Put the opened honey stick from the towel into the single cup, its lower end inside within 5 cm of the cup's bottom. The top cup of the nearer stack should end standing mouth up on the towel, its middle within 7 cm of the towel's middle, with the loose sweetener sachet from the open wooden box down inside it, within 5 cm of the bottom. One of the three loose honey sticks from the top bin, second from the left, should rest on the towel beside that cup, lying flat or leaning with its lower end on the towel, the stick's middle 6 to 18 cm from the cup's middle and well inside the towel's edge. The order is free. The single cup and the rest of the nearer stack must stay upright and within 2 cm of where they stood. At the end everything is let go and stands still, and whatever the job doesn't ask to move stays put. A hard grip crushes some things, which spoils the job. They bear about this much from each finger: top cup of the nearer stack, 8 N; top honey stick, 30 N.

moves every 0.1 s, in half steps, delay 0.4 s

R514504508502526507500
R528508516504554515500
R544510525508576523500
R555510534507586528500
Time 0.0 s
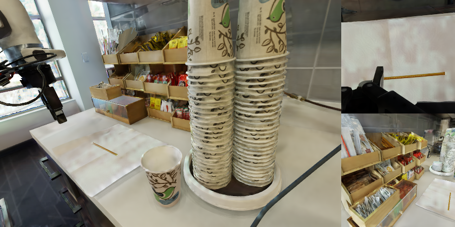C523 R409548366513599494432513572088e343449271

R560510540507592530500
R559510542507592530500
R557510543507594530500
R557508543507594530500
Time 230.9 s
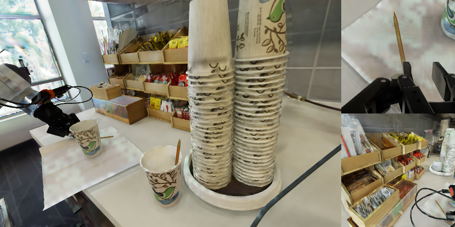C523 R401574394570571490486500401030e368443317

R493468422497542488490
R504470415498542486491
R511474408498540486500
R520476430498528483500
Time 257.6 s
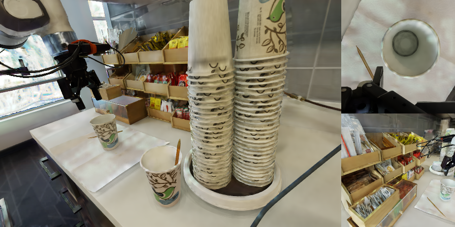C523 R430542381516599497481500402088e353442289

hold
hold
hold
hold
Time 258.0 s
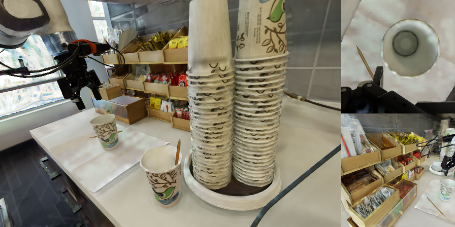C523 R430542381516599497481500402088e353442289

hold
hold
hold
hold
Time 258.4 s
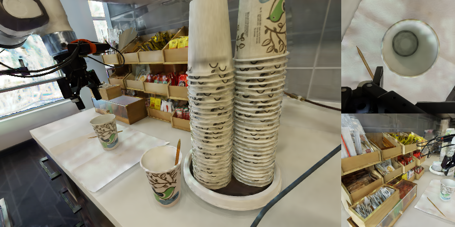C523 R430542381516599497481500402088e352442289

done
